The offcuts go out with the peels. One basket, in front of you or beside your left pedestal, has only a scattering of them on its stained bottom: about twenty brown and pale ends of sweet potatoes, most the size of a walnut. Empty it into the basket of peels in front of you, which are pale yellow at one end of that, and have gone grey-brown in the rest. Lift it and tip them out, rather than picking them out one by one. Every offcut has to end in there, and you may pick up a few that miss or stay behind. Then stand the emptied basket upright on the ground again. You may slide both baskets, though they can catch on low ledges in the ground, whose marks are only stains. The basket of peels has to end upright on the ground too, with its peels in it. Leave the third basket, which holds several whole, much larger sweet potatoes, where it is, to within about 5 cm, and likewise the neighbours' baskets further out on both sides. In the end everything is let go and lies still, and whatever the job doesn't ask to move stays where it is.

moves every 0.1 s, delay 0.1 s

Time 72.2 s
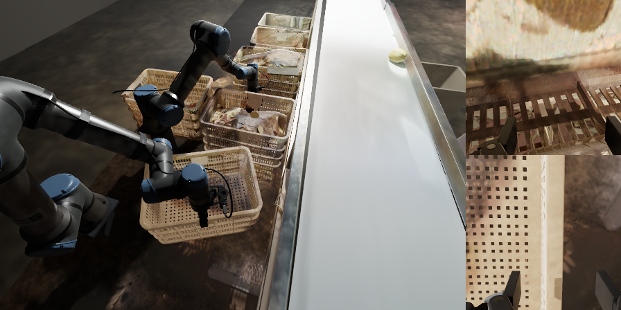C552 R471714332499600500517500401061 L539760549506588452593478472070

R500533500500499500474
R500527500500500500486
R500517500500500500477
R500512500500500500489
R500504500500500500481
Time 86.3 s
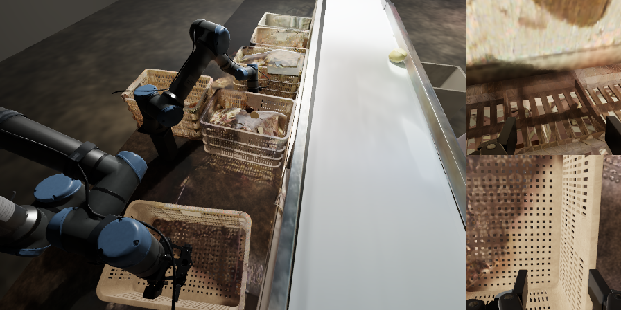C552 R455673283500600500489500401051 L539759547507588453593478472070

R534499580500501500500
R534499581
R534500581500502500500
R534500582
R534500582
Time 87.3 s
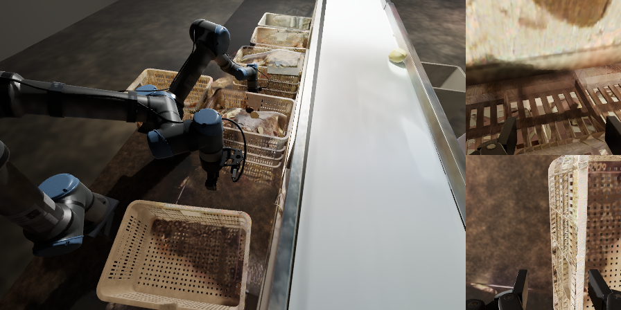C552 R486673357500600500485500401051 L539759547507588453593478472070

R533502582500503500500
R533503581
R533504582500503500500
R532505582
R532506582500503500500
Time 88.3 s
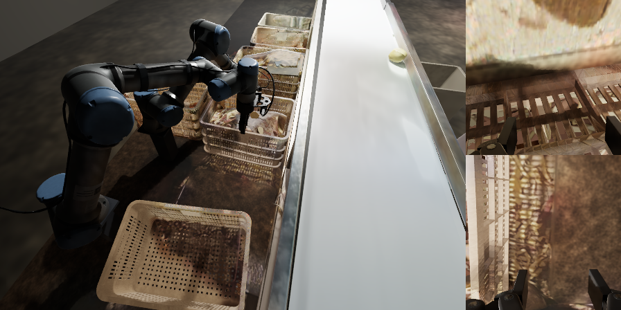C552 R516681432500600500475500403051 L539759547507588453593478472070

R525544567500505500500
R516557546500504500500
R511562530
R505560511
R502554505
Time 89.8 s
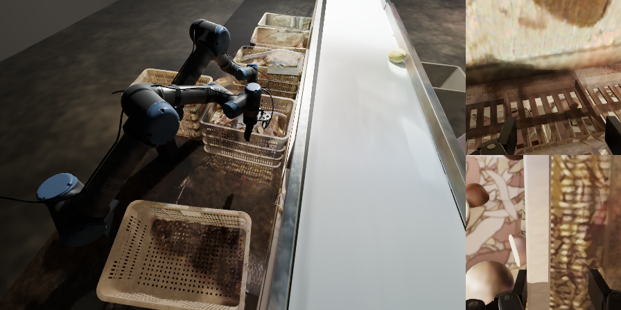C552 R523721450500600500471500404051 L539759547507588453593478472070

R501497498
R501497498
R501497498
R501497498
R501497498
R501497498
R501497498 L499500498
R502497498 L499500497
R502497498 L499500495499500500500
R502497498 L500498496
R502497498 L499498496
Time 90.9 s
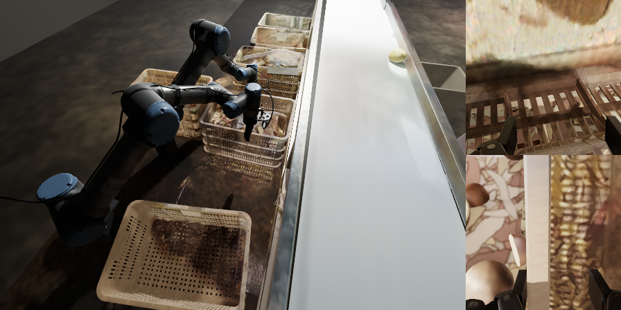C552 R523721450500600500471500404051 L538760546507588453593478472070

R502497498 L499498496499500501500
R502497498 L500498497
R502497498 L501498498
R502497498
R502497498 L500499498
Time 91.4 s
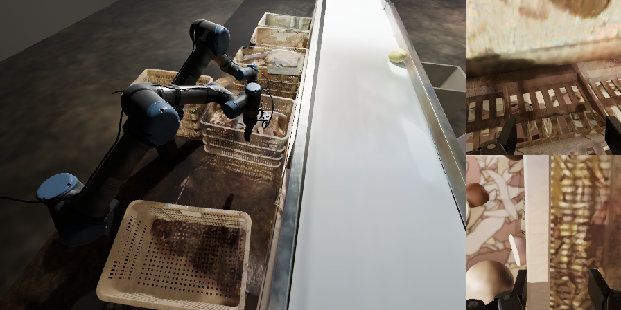C552 R523721450500600500471500404051 L538760545506587452594479472070

R502497498 L500499498
R502497498 L500499498
R502496497 L500498498
R502496497 L500498498
R502496496 L500499497
R502496495 L499500497
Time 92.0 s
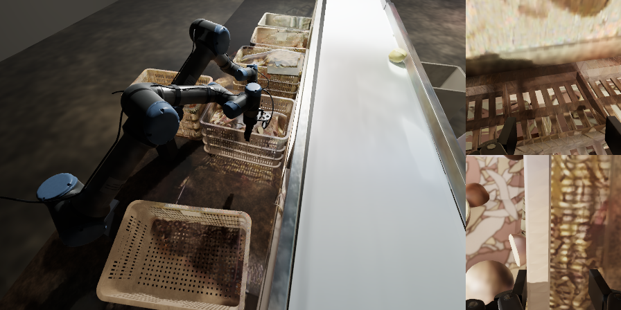C552 R523721450500600500471500404051 L538759544506588452594478472070

R501496495 L499500496
R502496494 L499500496
R502497494 L499500495
R502497494 L499500495
R502497493 L499500495
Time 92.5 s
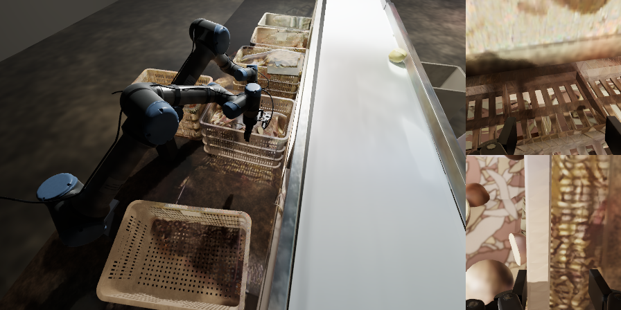C552 R522720449500600500471500404051 L538759543506588452594478472071

R501497493 L498501495
R501497493 L498501495
R501497493 L498501495
R502497494 L499500495
R502497494 L499500495
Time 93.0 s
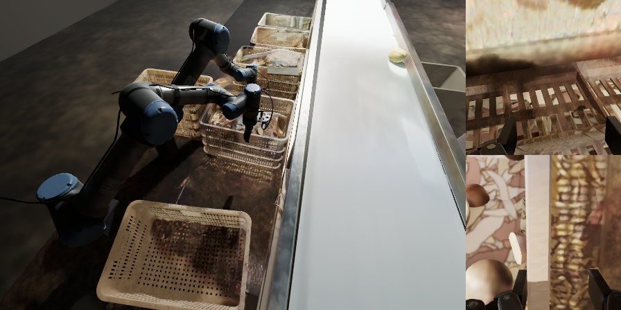C552 R522720448500600500471500404051 L537759542506588452594478472070

R502498494 L499501495
R501498493 L498501495
R501498493 L498501494
R501498493 L498501494
R501498493 L499500495
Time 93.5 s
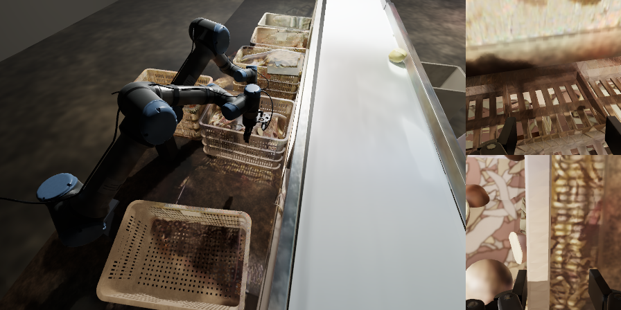C552 R522720447500600501471501404051 L537759541506588452594478472071

R501498493 L498501495
R501498493 L498501494
R501498493 L498501495
R502498494 L499501495
R502498494 L499501495
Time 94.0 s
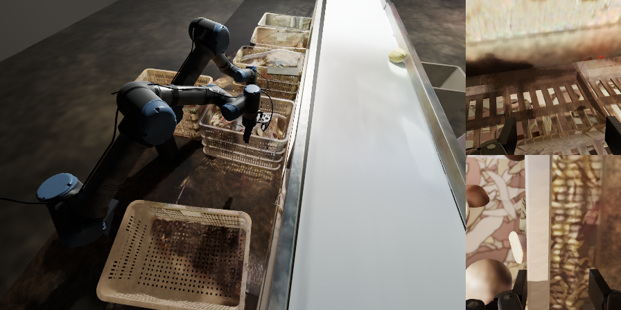C552 R521720446500600501471500404051 L537759540506588452594478472070

R502498494 L499500495
R502499494 L499500496
R501499494 L498500495
R501499494 L498501496
R501499494 L498501496
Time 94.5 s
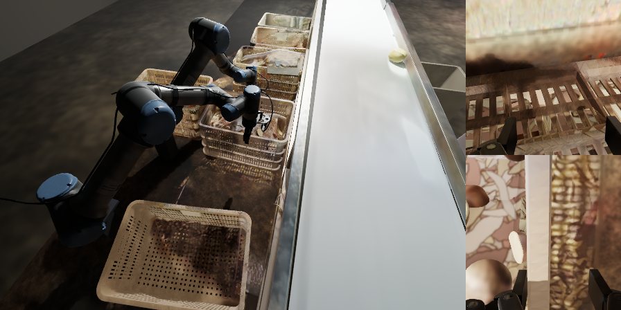C552 R521720445500600501471501404051 L536759539506588452594478472070

R501499494 L499501495
R501498494 L499501495
R501499494 L499501495
R501499494 L498501495
R501499494 L498501495
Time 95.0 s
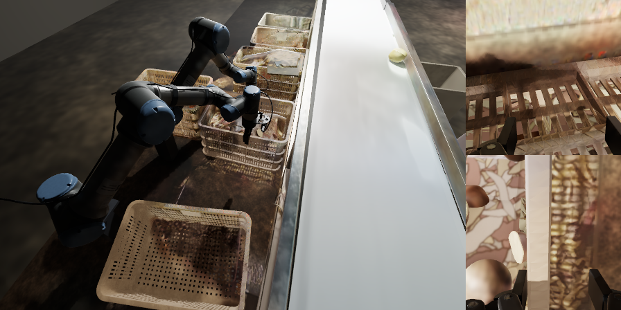C552 R521720445500600501471501404051 L536759539506588452594478472071

R501499494 L498501495
R501499495 L499501496
R502499495 L499501497
R502499496 L499501497
R502499496 L499501497
R502499496 L499501497
R502499496 L499501497
R502499496 L499501497
R502499496 L499501497
R501499495 L499501496
R501499493 L498501494
R500499491 L498501492
R500499490 L497501492
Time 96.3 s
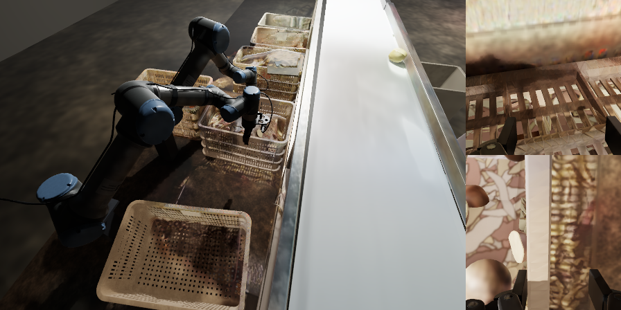C552 R521720443500600501471501404051 L536759537506588453594478472071

R500499490 L497501491
R500499490 L497501491
R500499489 L497500490
R499499489 L497501490
R499499489 L497501490
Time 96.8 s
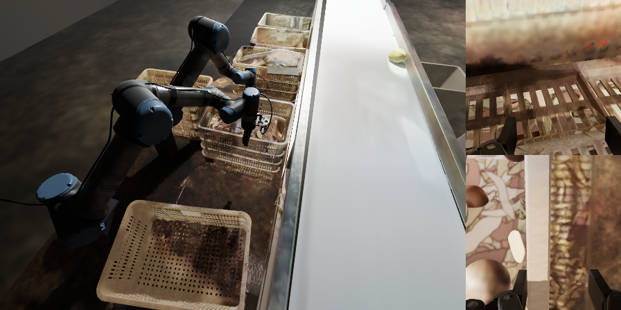C552 R520720440500600501471501404051 L535759534506588452594478472071

R499499489 L497501490
R500499489 L497500490
R500499489 L497500490
R500499489 L497501491
R499499489 L497501490
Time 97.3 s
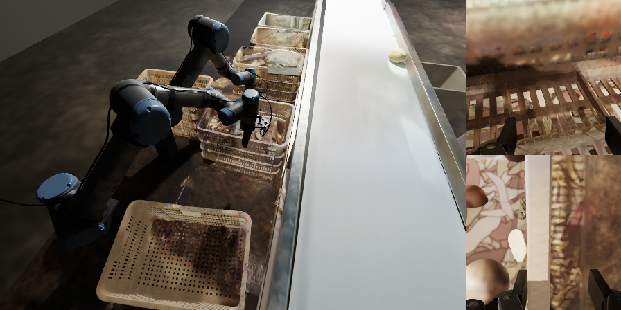C552 R519720438500600501471501404051 L534759532506588452594478472071

R499499489 L497501490
R499499489 L497501490
R499499490 L497501491
R499499489 L497501490
R499499489 L497501490
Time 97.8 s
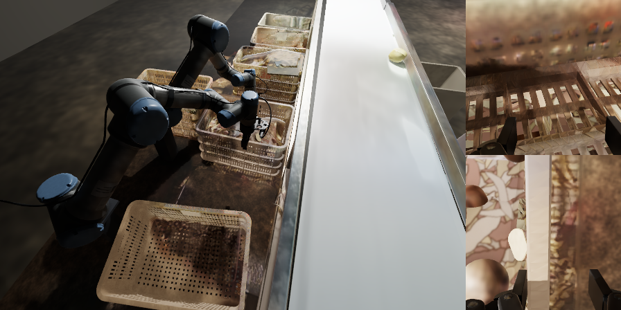C552 R518720435500600501471501404051 L533759529506588453594478472071

R499499489 L497500490
R499499489 L497500490
R499499489 L497500490
R499499489 L497501490
R500499490 L497501491
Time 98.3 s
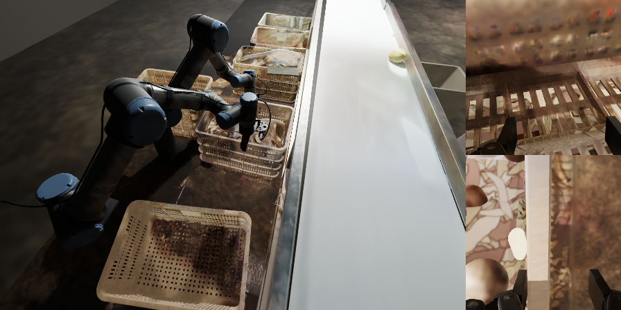C552 R517720432500600501471501404051 L532759526506588453594478472071

R500499489 L497501490
R500499489 L497501490
R499499489 L497501490
R499499489 L497501490
R499499489 L497501490
